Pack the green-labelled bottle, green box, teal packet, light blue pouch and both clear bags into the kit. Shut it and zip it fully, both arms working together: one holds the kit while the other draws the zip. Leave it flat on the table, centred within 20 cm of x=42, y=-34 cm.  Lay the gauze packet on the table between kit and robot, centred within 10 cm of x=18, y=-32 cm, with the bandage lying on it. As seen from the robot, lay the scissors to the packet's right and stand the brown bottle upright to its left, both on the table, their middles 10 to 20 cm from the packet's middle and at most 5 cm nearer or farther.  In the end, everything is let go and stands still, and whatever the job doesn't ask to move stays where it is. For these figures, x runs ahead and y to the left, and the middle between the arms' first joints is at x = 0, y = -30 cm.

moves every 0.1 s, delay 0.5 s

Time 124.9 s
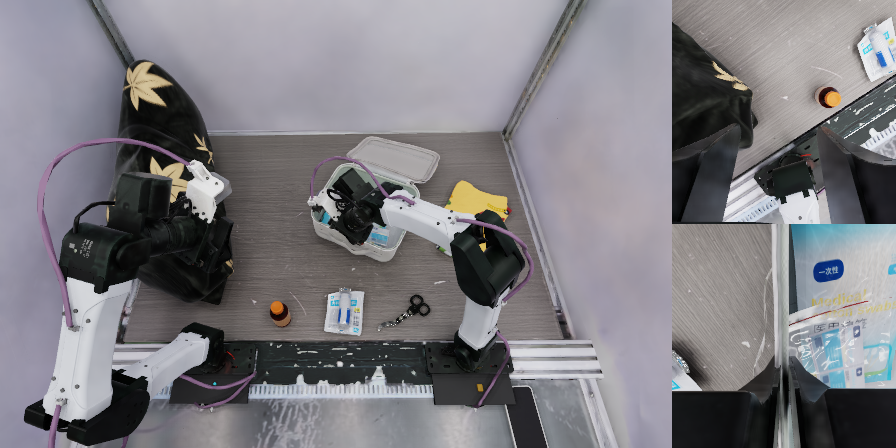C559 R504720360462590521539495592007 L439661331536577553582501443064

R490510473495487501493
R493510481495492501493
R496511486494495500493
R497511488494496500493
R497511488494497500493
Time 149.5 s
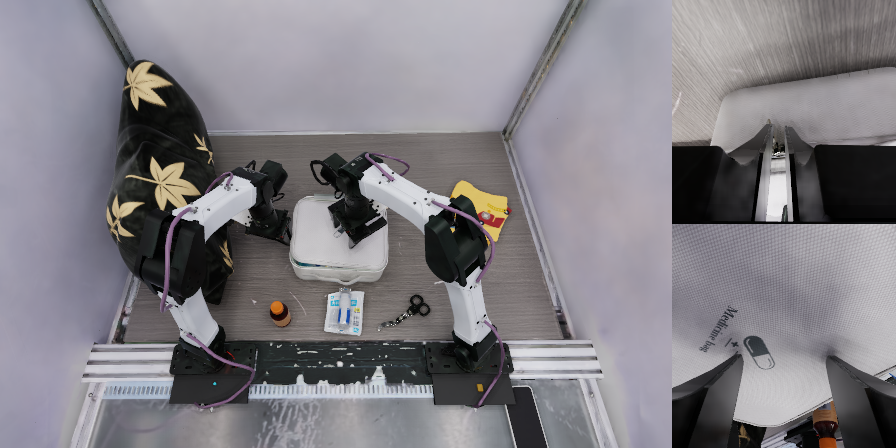C559 R502716367506600507555503417070 L464722362505600500524499597011

R509557512502502488500 L504498492498503498500
R509557512502502488500 L504498494498503498500
R509557512502502488500 L504498494498502498500
R509557512502502488500 L504498494498502498500
R509557512502502488500 L504498494498502498521
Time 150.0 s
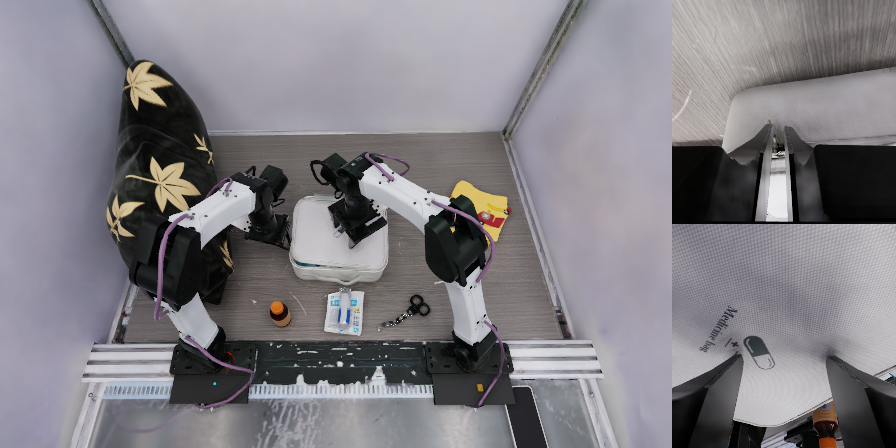C559 R502716367506600507555503417070 L464722360505600500523499597011

R509557512502502488500 L504498494498502498521
R509557512502502488500 L505498496498502497517
R509557512502502488500 L506498502501502497500
R509557512502502488500 L506498503501502496500
R509557512502502488500 L506498503501502496500
R509557512502502488500 L506498502501502497500
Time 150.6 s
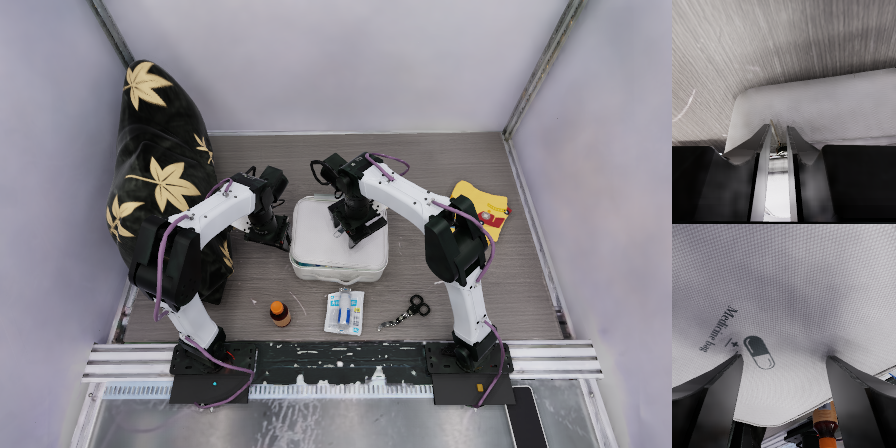C559 R502716367506600507555503417070 L463722357503600497524502597030

R509557512502502488500 L504486503501503497500
R509557512502502488500 L502474503501503497500
R509557512502502488500 L500471504506518500500
R509557512502502488500 L499471507512532502500
R509557512502502488500 L498478509517546505500
R509557512502502488500 L492486513521553510500
R509557512502502488500 L486492519525557514500
R509557512502502488500 L479496525528558517500
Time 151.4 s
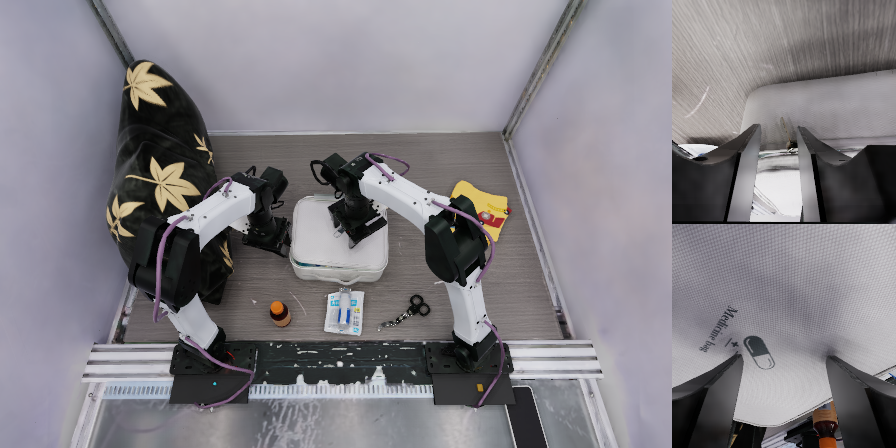C559 R502716367506600507555503417070 L464718356504600496531502595031

R509557512502502488500 L476499525530559517500
R509557512502502488500 L475501525530559517500
R509557512502502488500 L477502527531559514500
R509557512502502488500 L481500529532559510500
R509557512502502488500 L485500530533559505500
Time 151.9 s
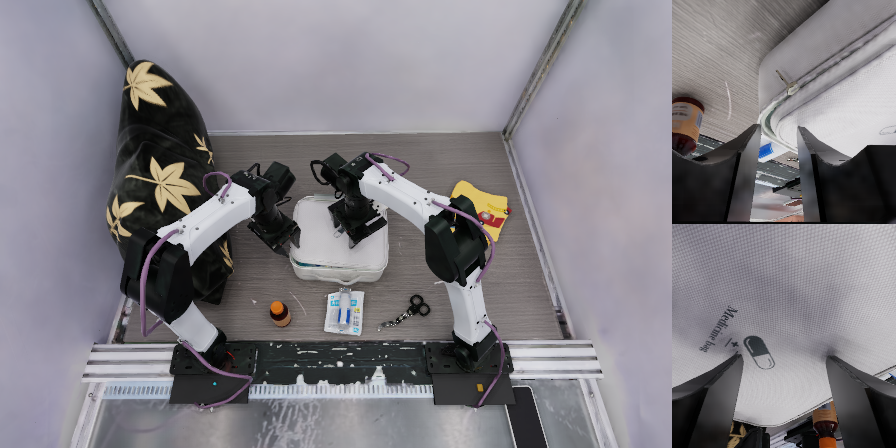C559 R502716367506600507555503417070 L467712353509599510579487560031

R509557512502502488500 L489499530532559500500
R509557512502502488500 L491499531531558494500
R509557512502502488500 L493499531530558491500
R509557512502502488500 L496500528529559487500
R509557512502502488500 L499501523527560483500
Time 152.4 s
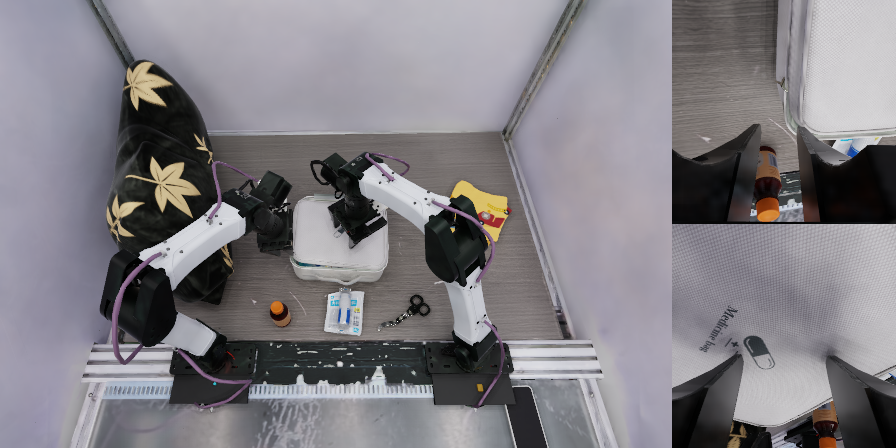C559 R502716367506600507555503417070 L463714352520594527597484483031

R509557512502502488500 L500503519525561481500
R509557512502502488500 L500507515522562480500
R509557512502502488500 L500506512521563480500
R509557512502502488500 L499501510521563478500
R509557512502502488500 L497499506517546483500
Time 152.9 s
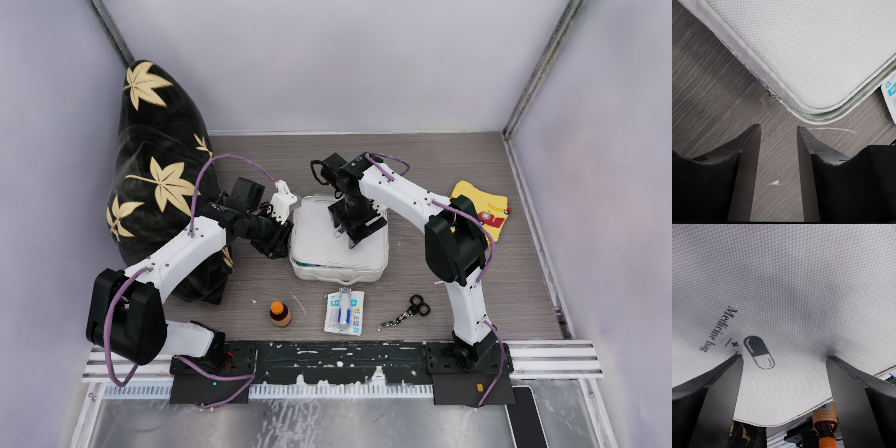C559 R502716367506600507555503417070 L462714356560578519551482416031

R509557512502502488500 L493500501511531488500
R509557512502502488500 L490501498507517493500
R509557512502502488500 L488501497503507498500
R509557512502502488500 L488501502
R509557512502502488500 L487503505
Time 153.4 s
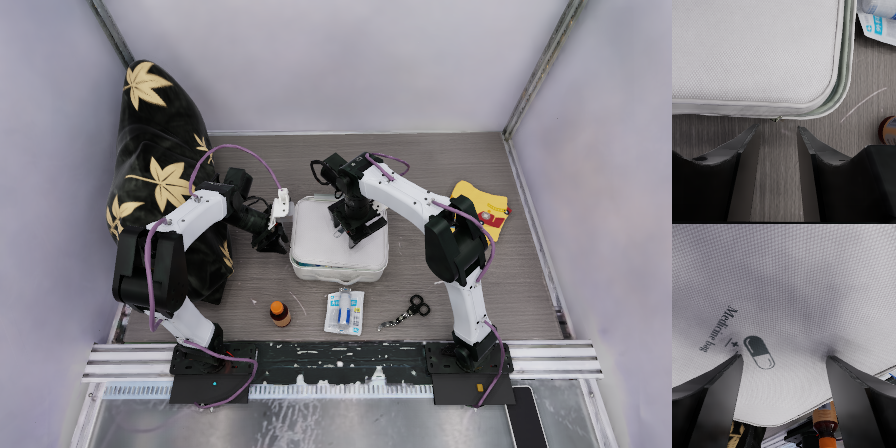C559 R502716367506600507555503417070 L465717360577562487488494401031

R509557512502502488500 L487504507499498503500
R509557512502502488500 L488504507499497503500
R509557512502502488500 L492505505499498504500
R509557512502502488500 L495506501498499504500
R509557512502502488500 L497505500499500503500
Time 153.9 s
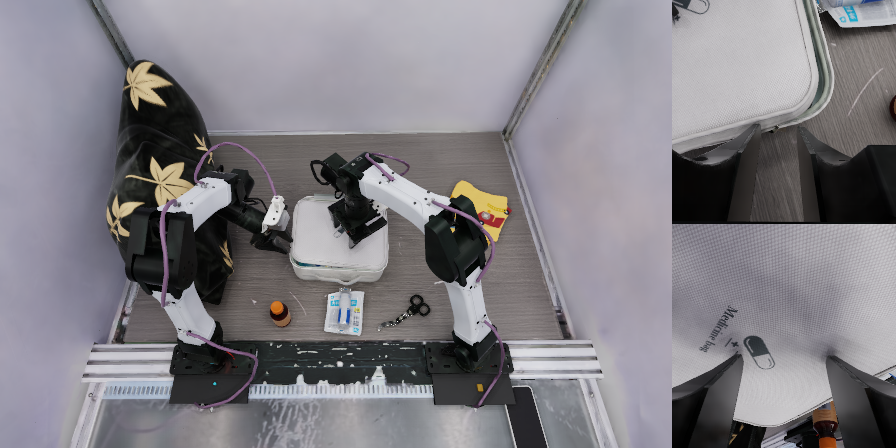C559 R502716367506600507555503417070 L466716358580556477471502404031

R509557512502502488500 L497504500499500503500
R509557512502502488500 L498503500
R509557512502502488500
R509557512502502488500
R509557512502502488500
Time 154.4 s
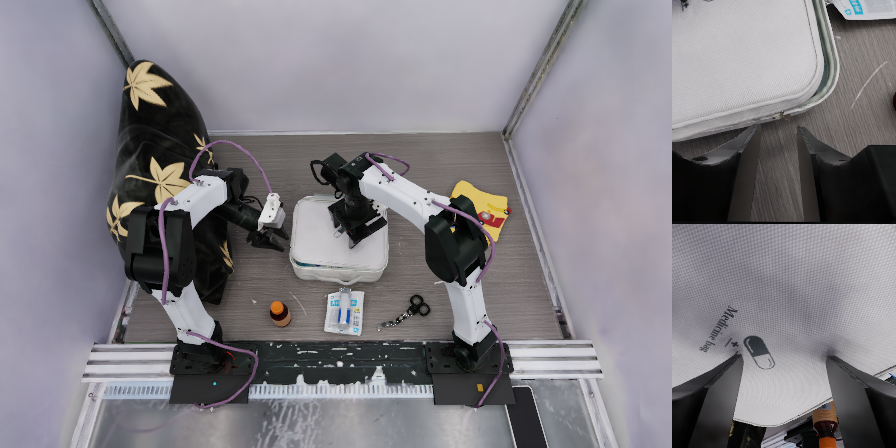C559 R502716367506600507555503417070 L463716360579557479473502404031

R509557512502502488500
R509557512502502488500
R509557512502502488500 L507506497500498500500
R509557512502502488500 L514513494
R509557512502502488500 L515514493
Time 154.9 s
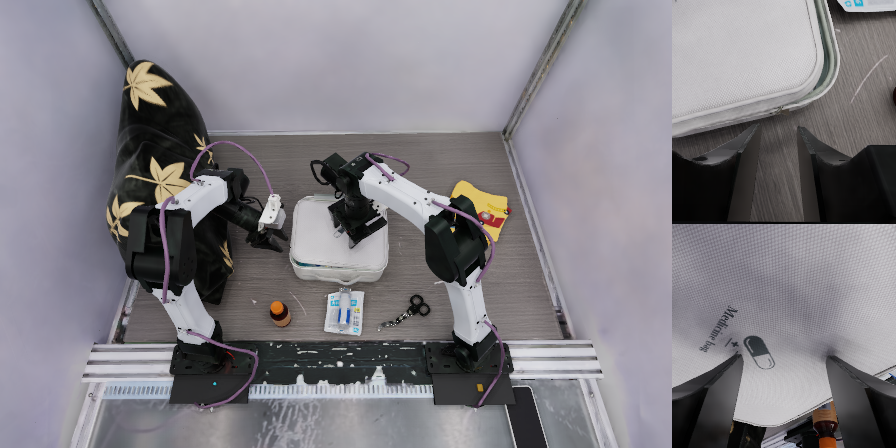C559 R502716367506600507555503417070 L463717360578558478472501404031

R509557512502502488500 L514510492
R509557512502502488500 L509502498503499498500
R509557512502502488500 L505499500503499498500
R509557512502502488500 L504497499503500498500
R509557512502502488500 L504497497503500498500
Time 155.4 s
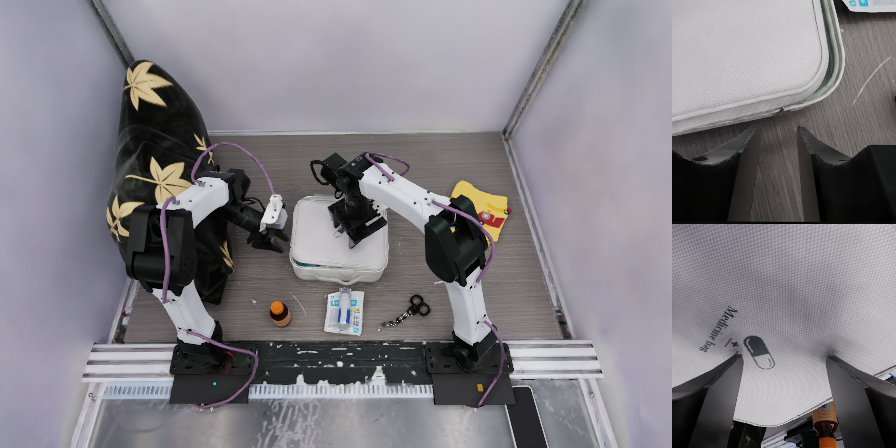C559 R502716367506600507555503417070 L464721359578559478474498403031

R509557512502502488500 L504497497503500498495
R509557512502502488500 L503497497503501498495
R509557512502502488500 L503497497502501498491
R509557512502502488500 L503498498501501498491
R509557512502502488500 L503499498500501498491
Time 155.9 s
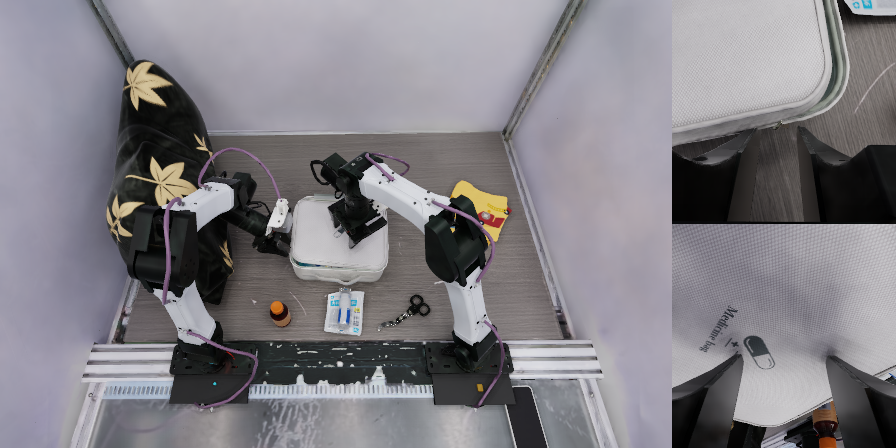C559 R502716367506600507555503417070 L466722359578559479476498403031

R509557512502502488500 L502499498500501498491
R509557512502502488500 L502498499500500498491
R509557512502502488500 L502498499500500498492
R509557512502502488500 L501499498500500499494
R509557512502502488500 L501499498499500499495
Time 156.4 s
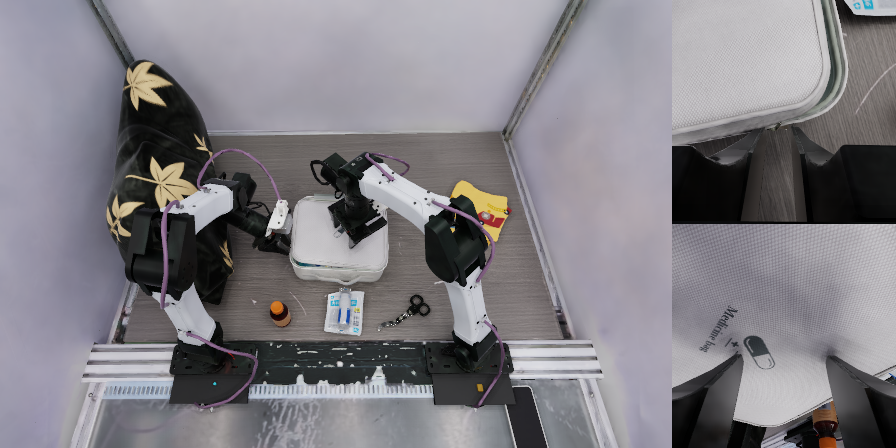C559 R502716367506600507555503417070 L466722358578559480476500403019

R509557512502502488500 L501499498499500499495
R509557512502502488500 L501499498499500499495
R509557512502502488500 L500499492499496500506
R509557512502502488500 L499499485499492501500
R509557512502502488500 L499499480500485504500
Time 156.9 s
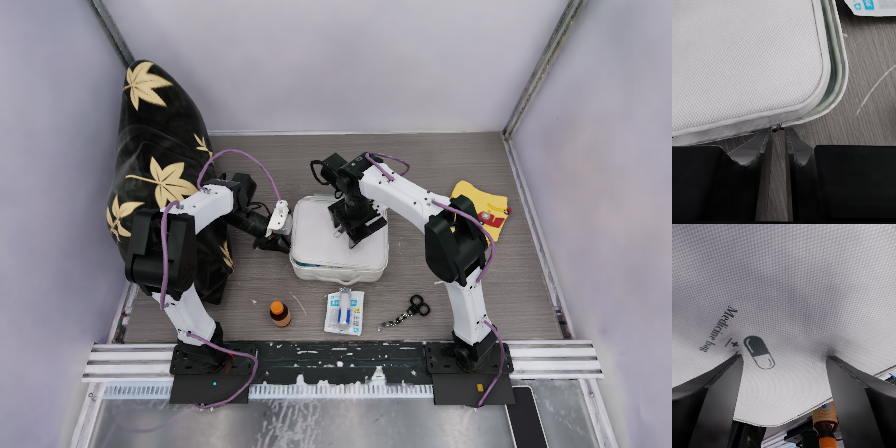C559 R502716367506600507555503417070 L466722359578559481476501403011

R509557512502502488500 L499499481499479506500
R509557512502502488500 L499499487499475508500
R510557512502502488500 L499499494498471508500
R511557514503502487500 L501498498497469506500
R512557515504502486500 L503498501496467504500
